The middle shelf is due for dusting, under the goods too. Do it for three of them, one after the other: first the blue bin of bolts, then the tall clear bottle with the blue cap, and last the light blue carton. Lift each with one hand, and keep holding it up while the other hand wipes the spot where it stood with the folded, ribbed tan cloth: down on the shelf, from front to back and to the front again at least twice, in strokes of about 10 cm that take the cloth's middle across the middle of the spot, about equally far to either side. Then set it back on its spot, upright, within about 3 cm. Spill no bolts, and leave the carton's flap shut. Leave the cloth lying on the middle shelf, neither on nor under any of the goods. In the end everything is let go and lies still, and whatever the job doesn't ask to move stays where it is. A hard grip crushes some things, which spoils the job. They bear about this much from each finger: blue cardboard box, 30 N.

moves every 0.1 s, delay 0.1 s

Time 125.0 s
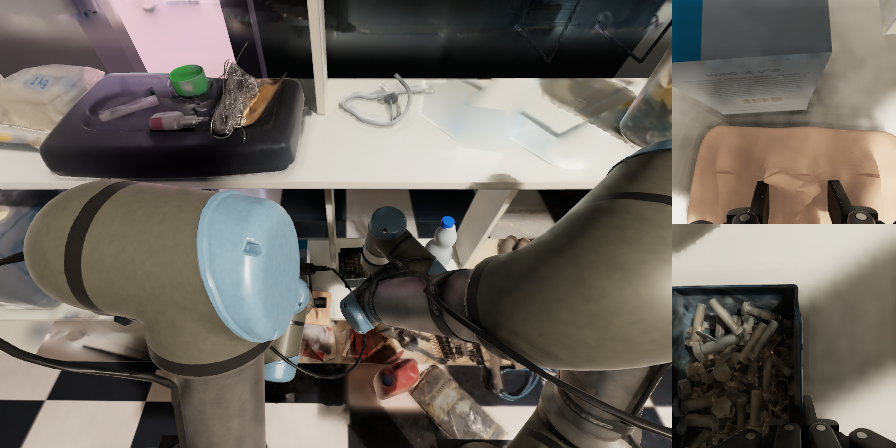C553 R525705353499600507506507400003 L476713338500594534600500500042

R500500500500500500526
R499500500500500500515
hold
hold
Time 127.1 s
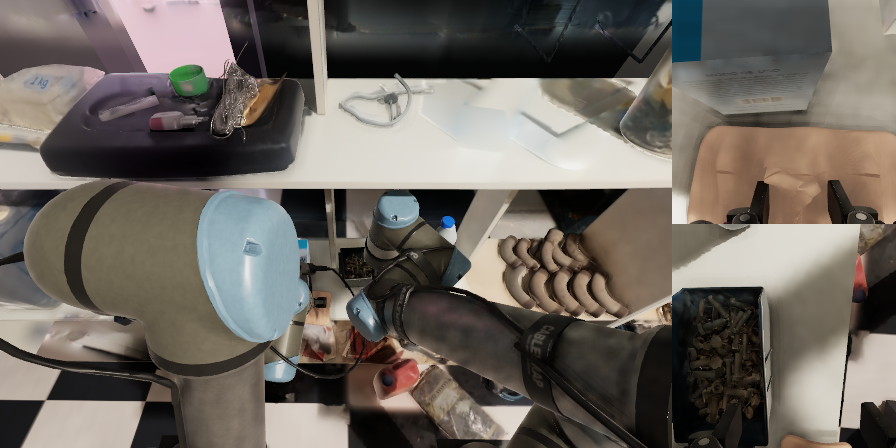C553 R525682343500600507506507400086 L476713338500594534600500500042

hold
hold
hold
R505497502502497497500
R518491507507490490500
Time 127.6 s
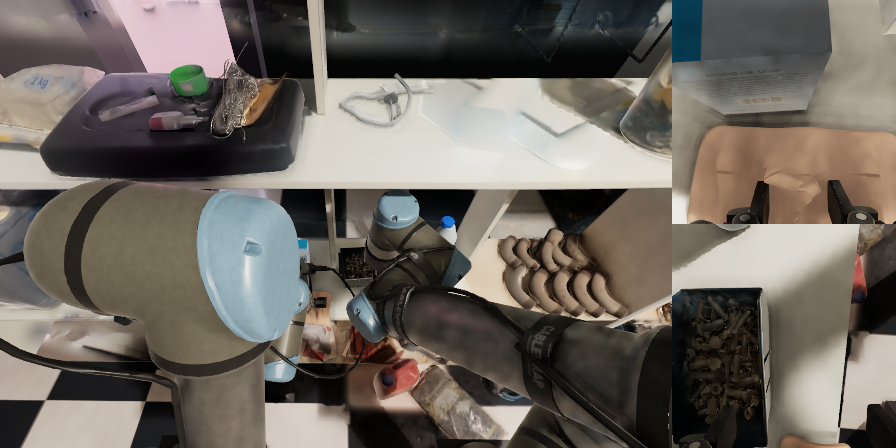C553 R525682343500600507507507400087 L476713338500594534600500500042

R533482513512481480500
R541474516514475474500
R537470517513476474500
R526476513509483481500
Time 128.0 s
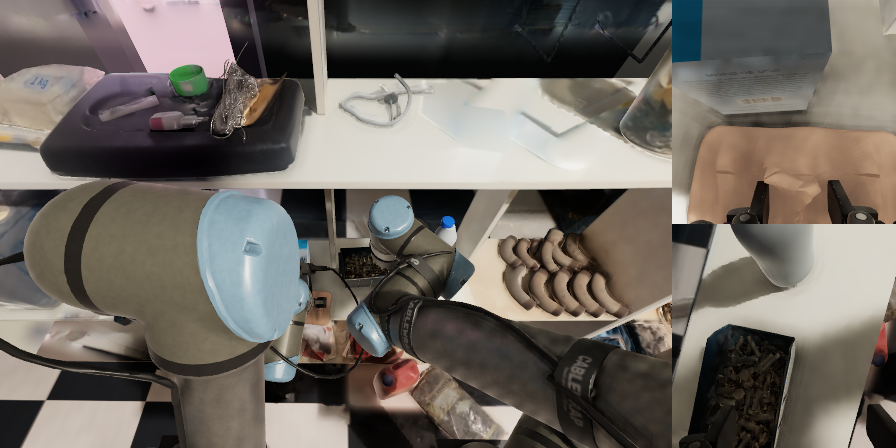C553 R538674349523594526536516408087 L476713338500594534600500500042

R512487506504492490500
R504497501501498497500
hold
hold
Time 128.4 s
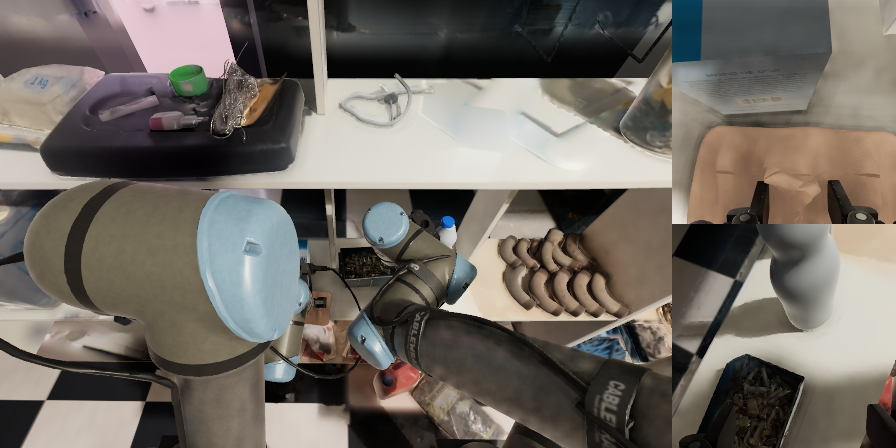C553 R541671350529590531544516412087 L476713338500594534600500500042

hold
hold
R503500501501498498500
R512501503505491493500
R523500505509483486500
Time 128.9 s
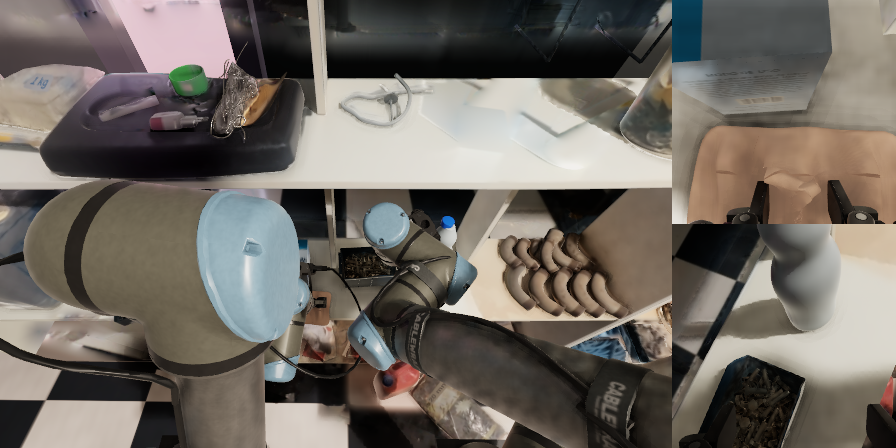C553 R542671351531589534547517413087 L476713338500594534600500500042

R533497505513476479500
R538490505515474474500
R540484503515474472500
R538479501514478473500
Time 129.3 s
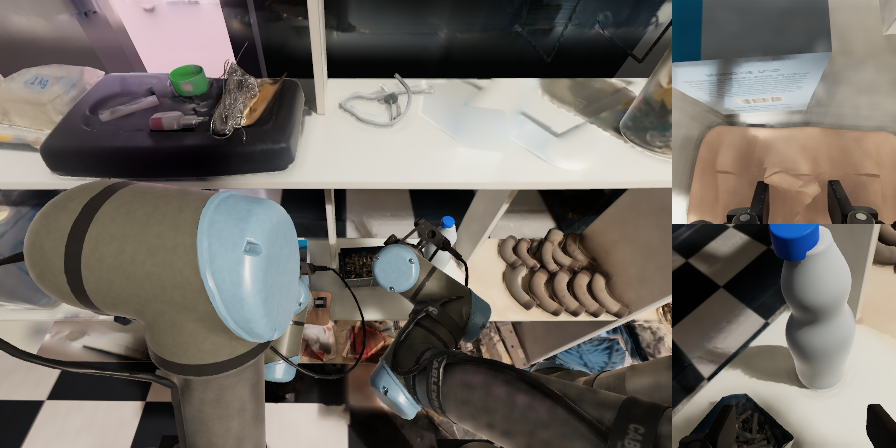C553 R555668353540570559575512435087 L476713338500594534600500500042

R531479498512483477500
R520485498508489484500
R509493499503495493500
R502498500
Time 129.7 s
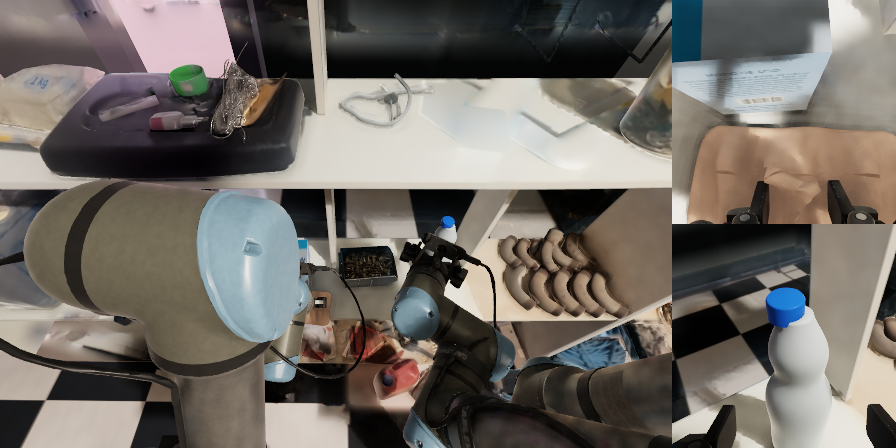C553 R564662352543553573586500450087 L476713338500594534600500500042

hold
hold
hold
hold
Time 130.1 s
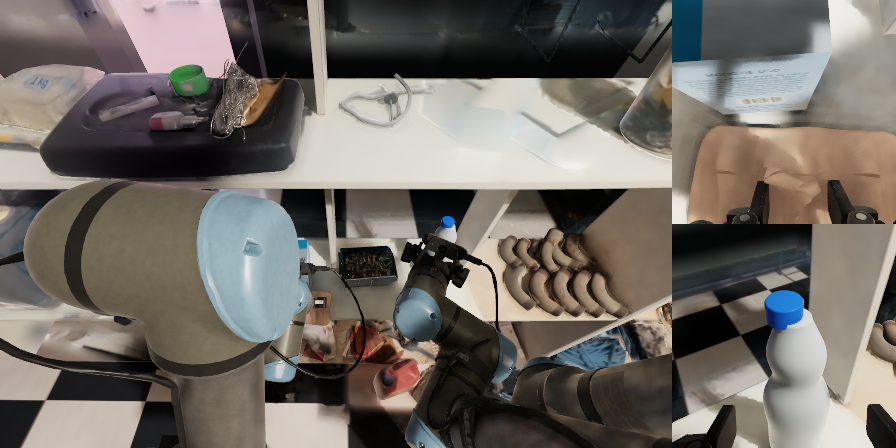C553 R564662352543553573586500450087 L476713338500594534600500500042

R502503504500500500482
R505507509500500500482
R508509512500500500483
R506507510
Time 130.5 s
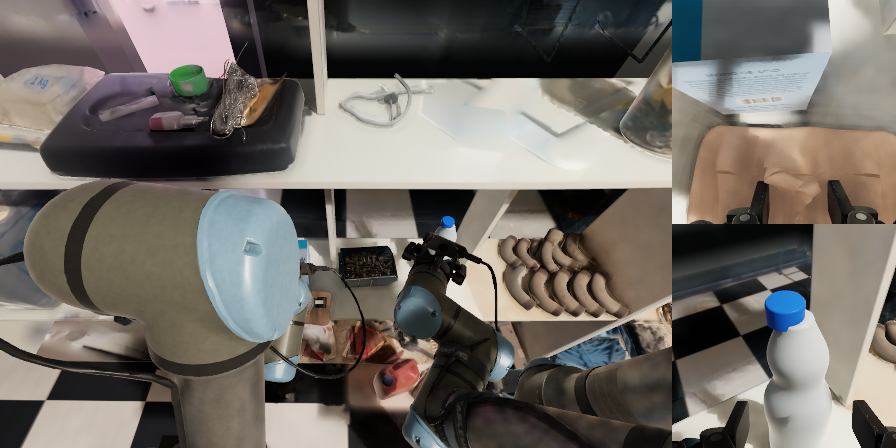C553 R565664355543553573586500450069 L476713338500594534600500500042

R506507509
R506508510
R508509512
R508508512
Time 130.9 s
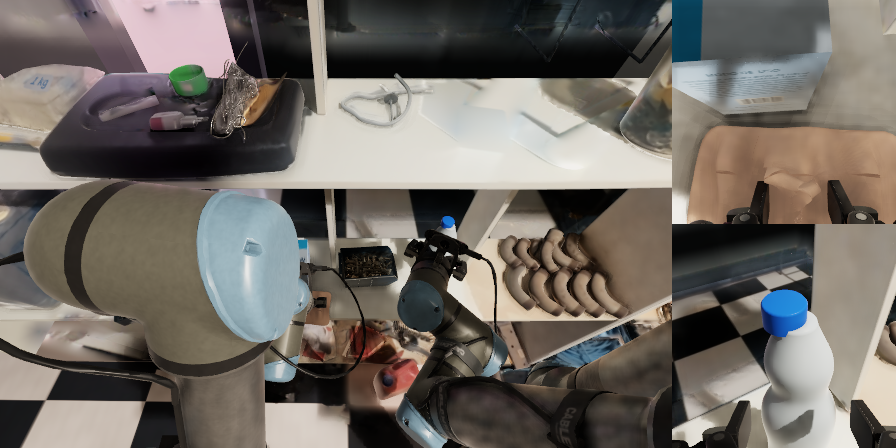C553 R568667358543553573586501450069 L476713338500594534600500500042

R508508512
R507509512
R505507509
R505507509
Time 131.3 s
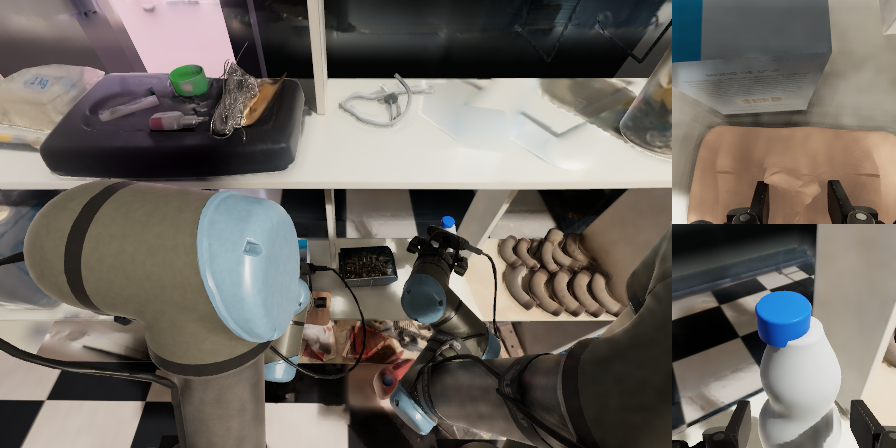C553 R570669363543553573586500449069 L476713338500594534600500500042

R506507510
R508509512
R506507509
R505506508
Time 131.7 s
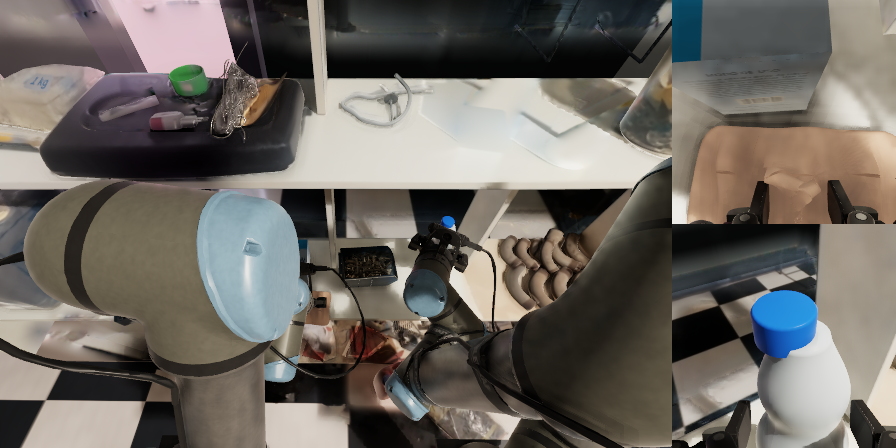C553 R572672366543553573586500449069 L476713338500594534600500500042

R504505507
R504505506
R503504503
R501502502500500499460
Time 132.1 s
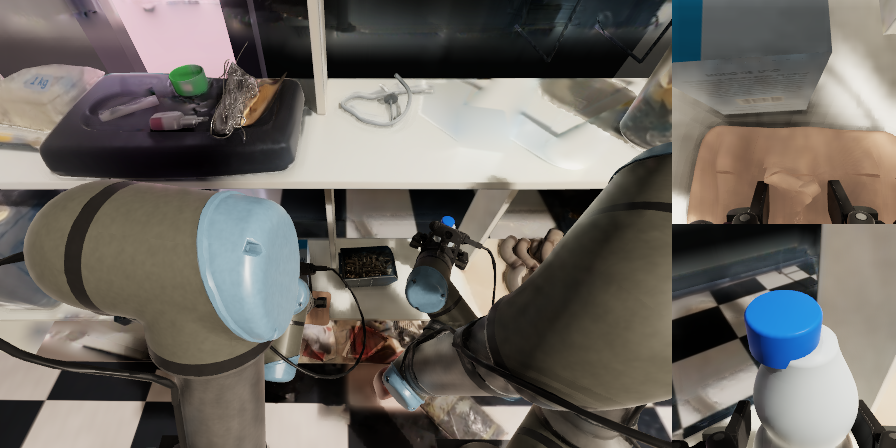C553 R573673368543553573586500450069 L476713338500594534600500500042

R501501501500500499460
R500500500500500499460
R500501500500500500460
R500501500500500500460
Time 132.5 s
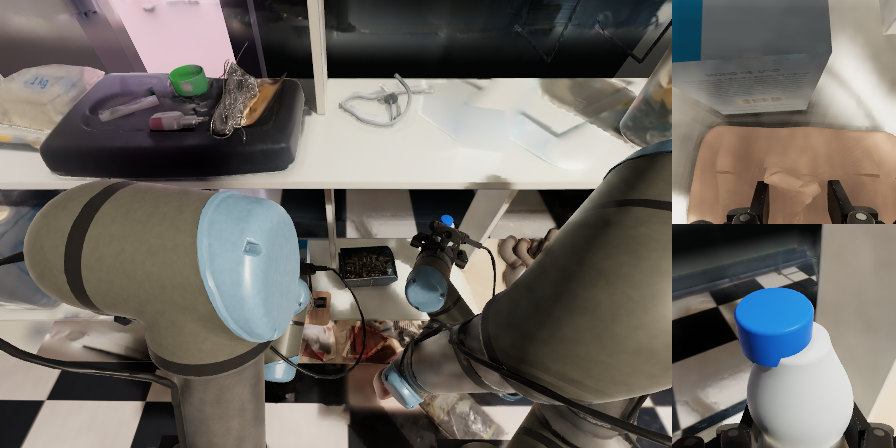C553 R573673368543553573586500449057 L476713338500594534600500500042

R501501500500500500460
hold
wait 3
R501491496
R503482493
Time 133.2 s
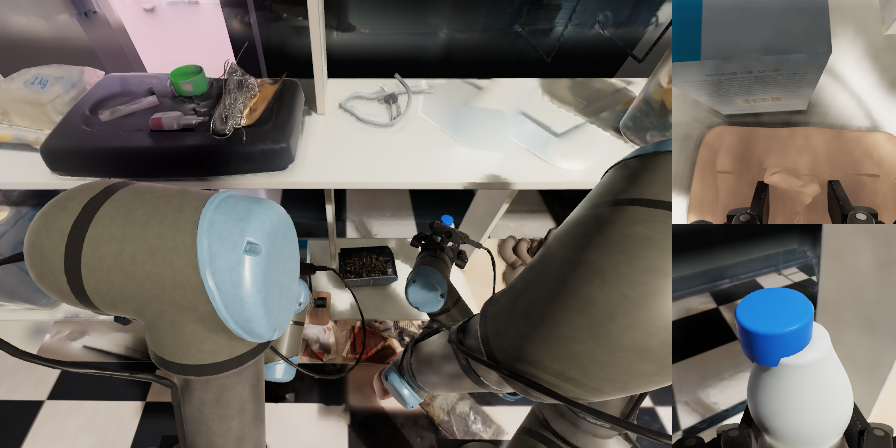C553 R574673368543553573586500449057 L476713338500594534600500500042

R509471479
R515468468
R525463466
R532461473
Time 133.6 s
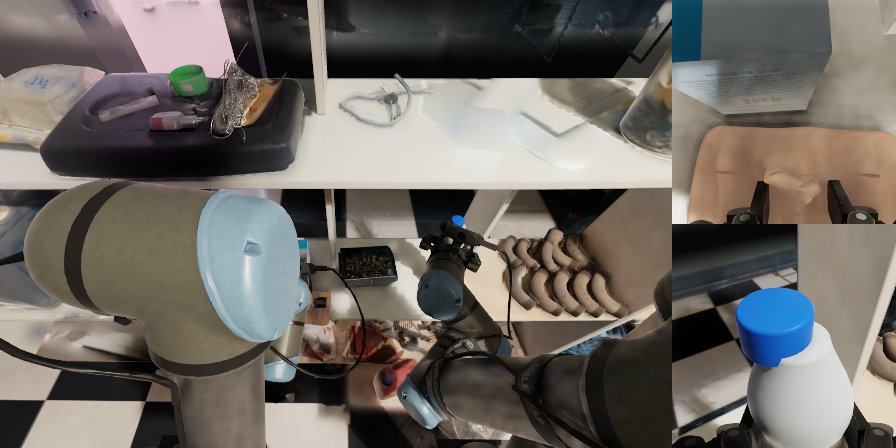C553 R579663359543553573586500450057 L476713338500594534600500500042

R539459481
R542460485
R543459488
R543459488
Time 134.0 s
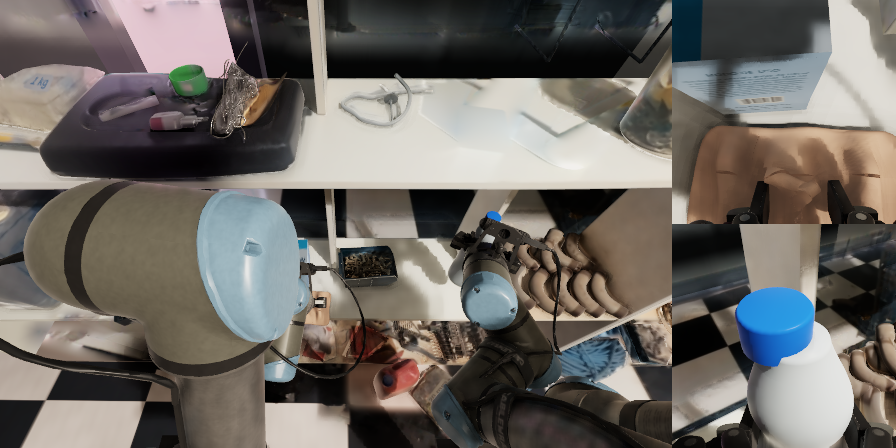C553 R593648353543553573586499450057 L476713338500594534600500500042

R541459488
R541460488
R533467491
R526474493
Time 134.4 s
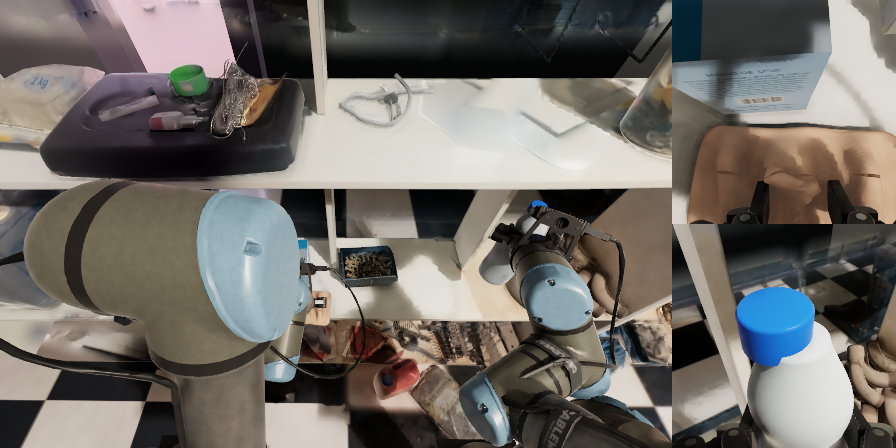C553 R608635348543553573586500449057 L476713338500594534600500500042

R513486497
R506493499
R500498501
hold
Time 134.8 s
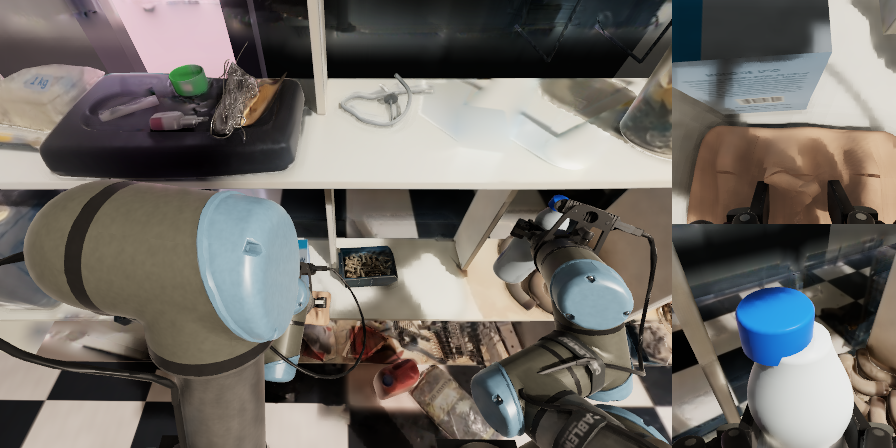C553 R611632347543553573586500450057 L476713338500594534600500500042

R500498500
R500498500
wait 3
L515499498
L542498494
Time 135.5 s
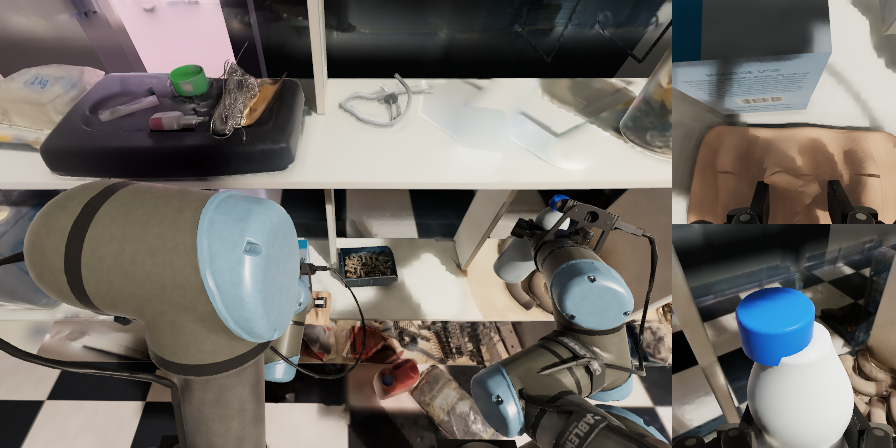C553 R611631347543553573586500449057 L477713338500594534600500500042

L553496492
L535497495
L510498499
hold
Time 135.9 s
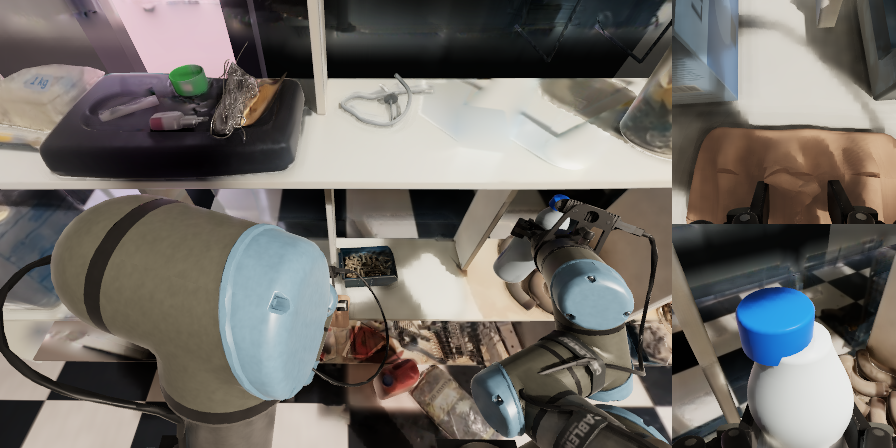C553 R611631347543553573586500449057 L490712335500594534600500500042

hold
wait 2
L506501501499501500490
L522503503496501499490
L543505504493501499490
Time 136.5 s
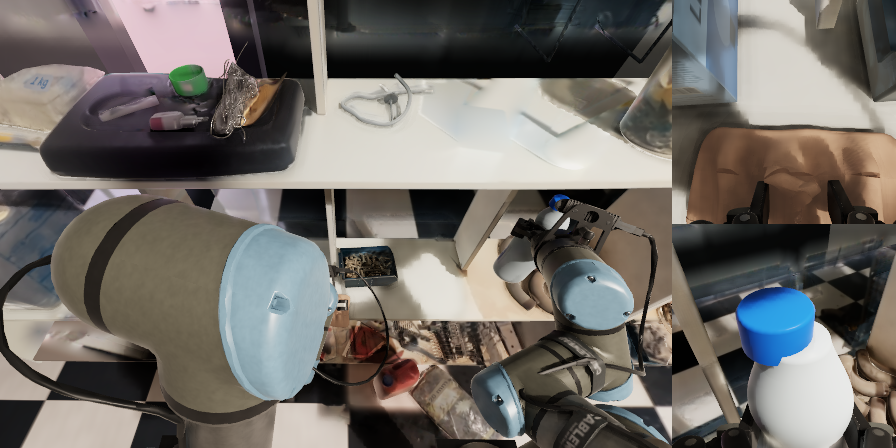C553 R611631347543553573586500449057 L492712336500595532600500499042

L558505502490500499490
L562503497489500501490
L556499493490500501490
L539498493493500501490
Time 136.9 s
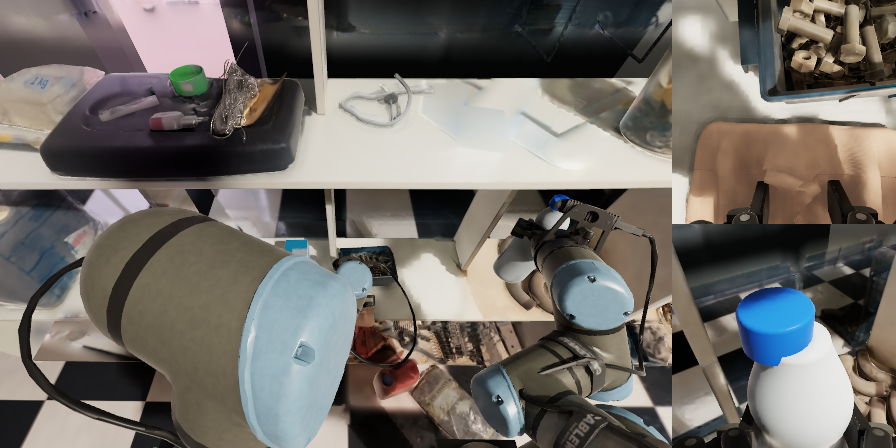C553 R611631347543553573586500449057 L513713336500598520600500499042

L518499496497500500490
L504501498
hold
hold
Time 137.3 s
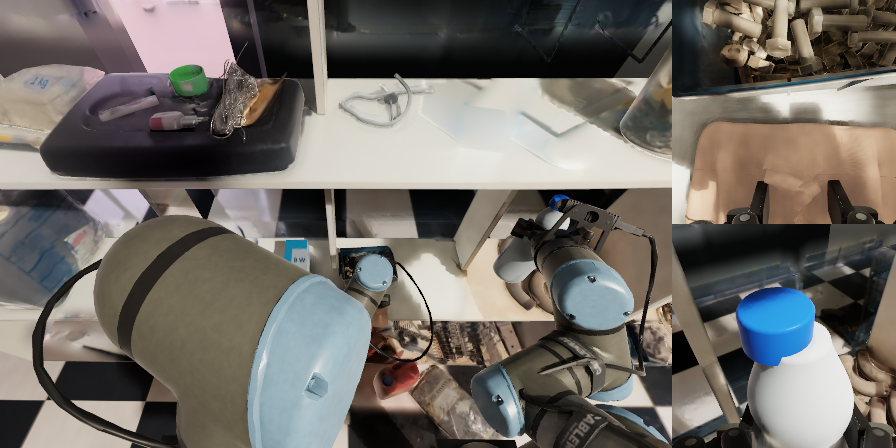C553 R611631347543553573586500449057 L518713335500598518600500499042

hold
hold
L510500502
L537501507
L573501511
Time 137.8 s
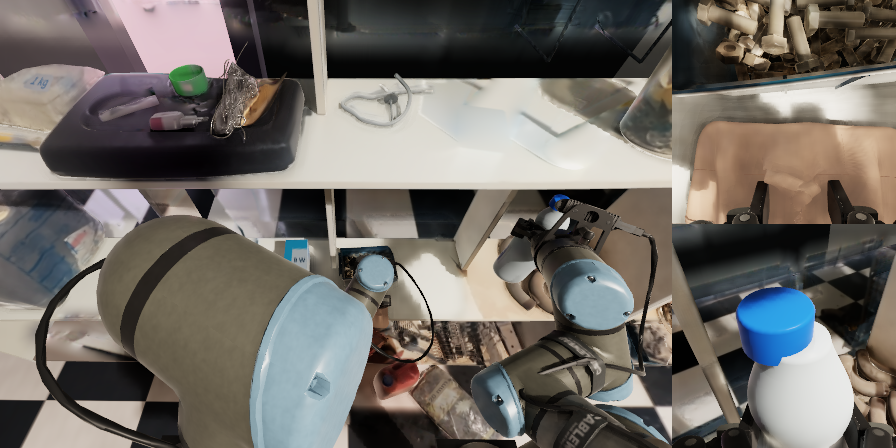C553 R611631347543553573586500449057 L522713336500598517600500499042

L600501507
L609500499
L598499490
L568499488
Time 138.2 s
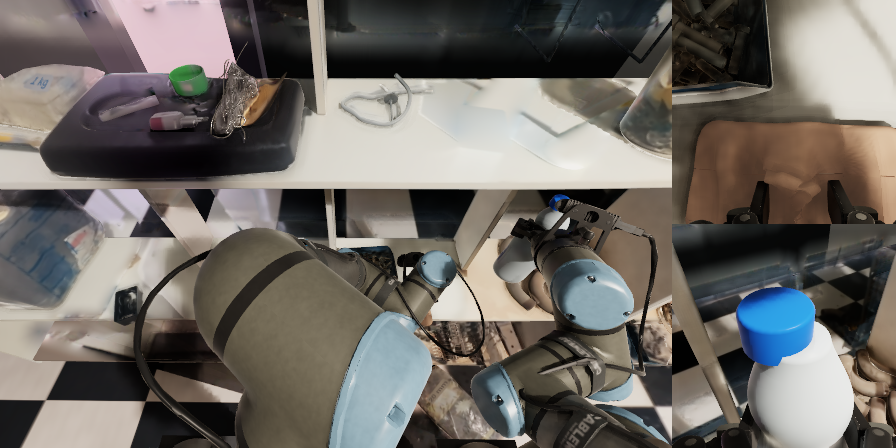C553 R611631347543553573586500449057 L559713337500598517600500499042

L531499493
L507500498
hold
hold
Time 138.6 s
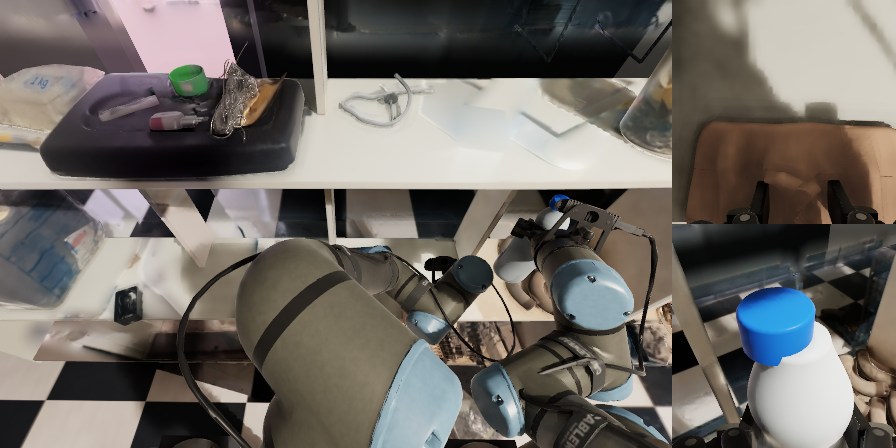C553 R611631347543553573586500449057 L567713335500598517600500499042

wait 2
L506501522505500500490
L516502562515500500490
L519501577519500500490
L512500550512500500490
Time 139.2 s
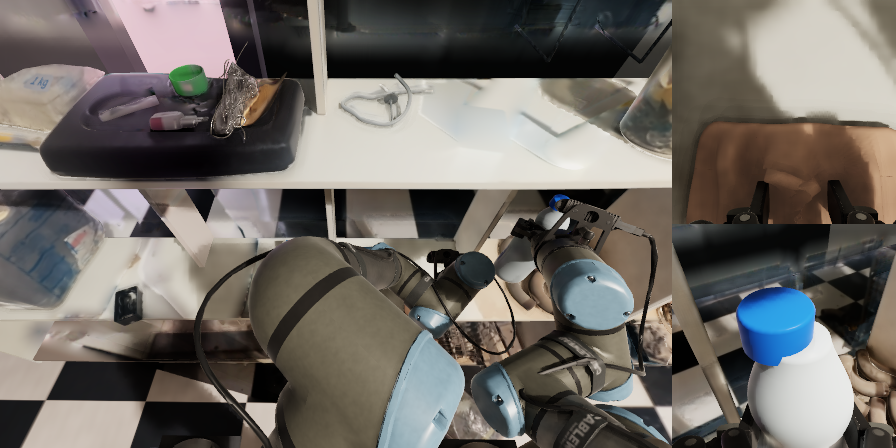C553 R611631347543553573586500449057 L571713352500595531600500499042

L503500514503500500490
hold
hold
hold
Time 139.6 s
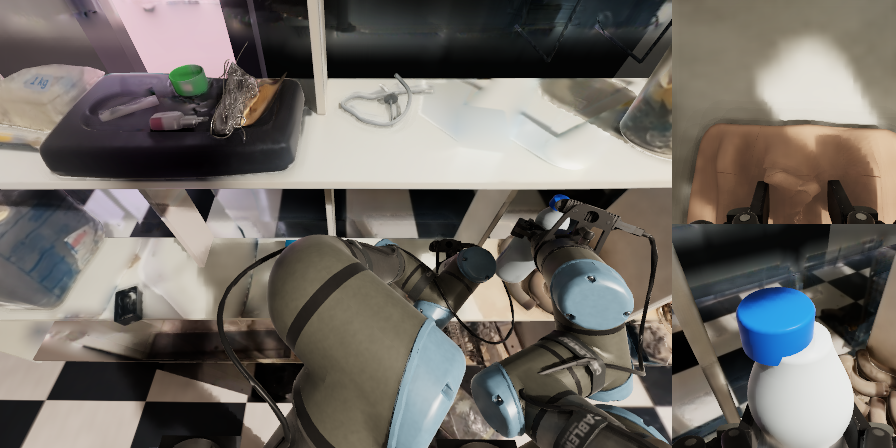C553 R611631347543553573586500449057 L572714355500594534600500499042

hold
L500500506
L500501512
L500503517
L500504517
L500504517
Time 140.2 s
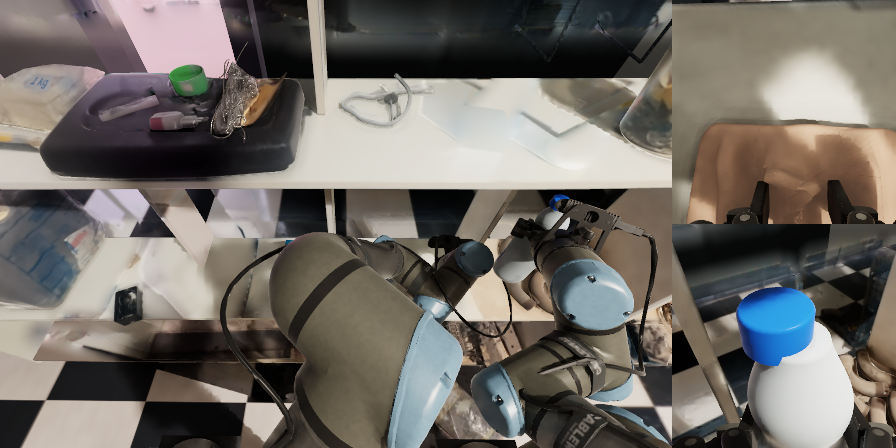C553 R611631347543553573586500449057 L572714360500594534600500499042

L500503516
L500503515
L499503515
L499502515
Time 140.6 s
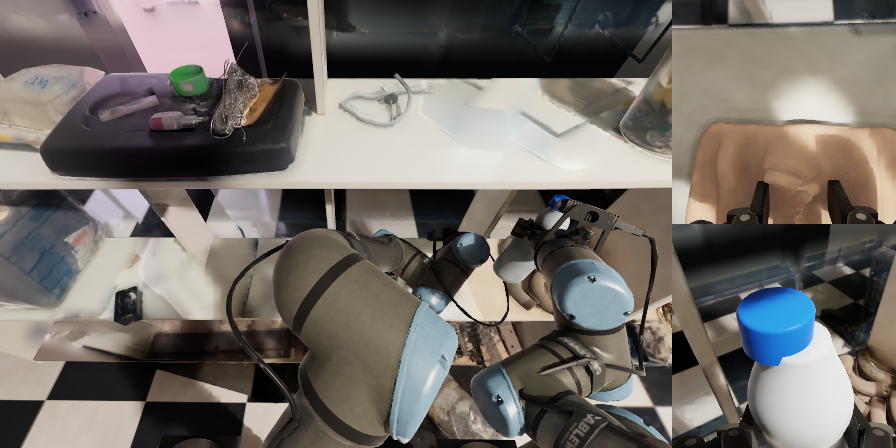C553 R611631347543553573586500449057 L573714366500594534600500499042

L499502515
L499502515
L499502515
L499502515
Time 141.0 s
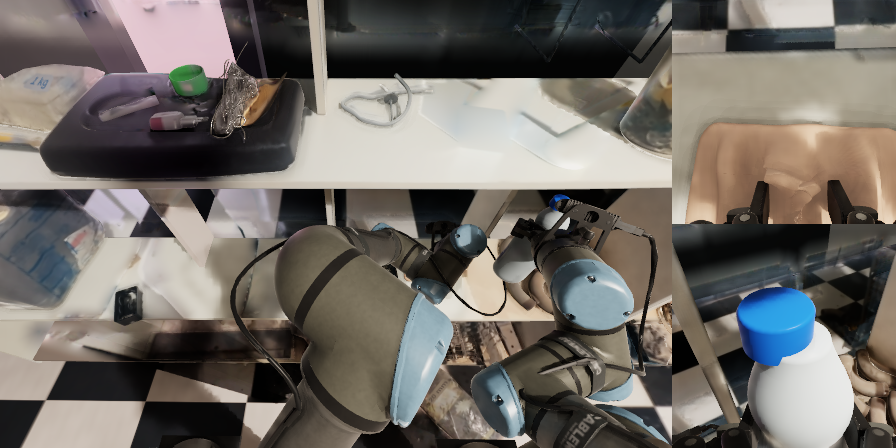C553 R611631347543553573586500449057 L573714372500594534600500499042

L499502515
L499502516
L499502516
L499502516
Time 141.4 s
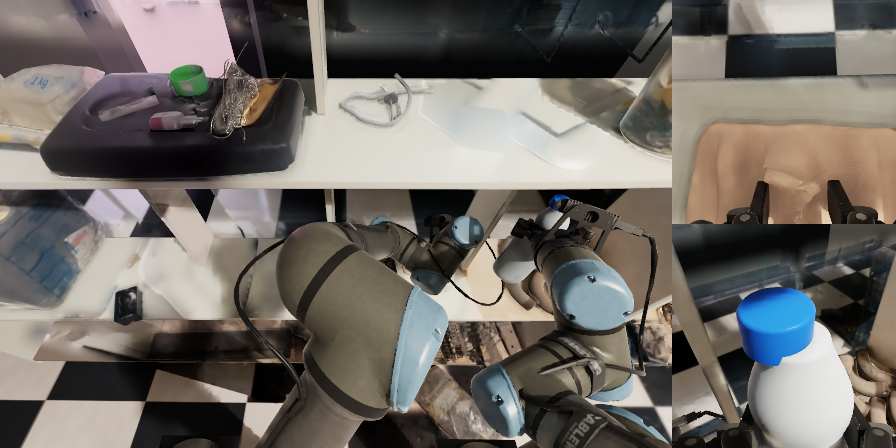C553 R611631347543553573586500449057 L573714378500594534600500499042

L499502514
L499502502
L499502491
L499502482
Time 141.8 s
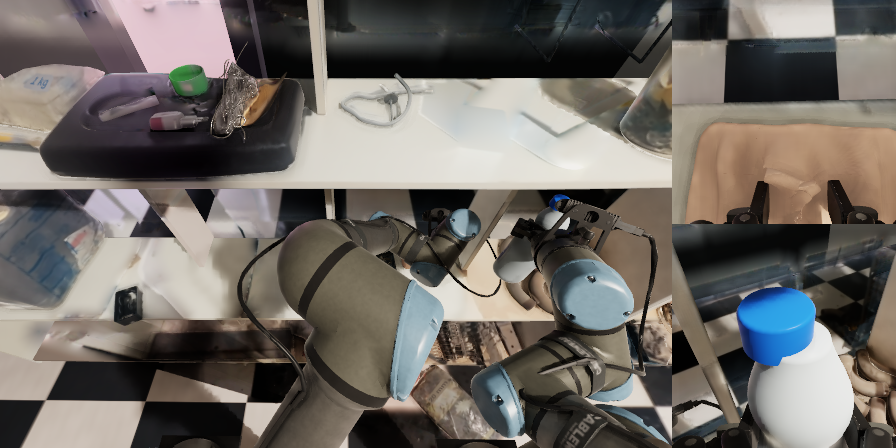C553 R611631347543553573586500449057 L572714381500594534600500499042

L500501481
L500501481
L500501482
L499501482
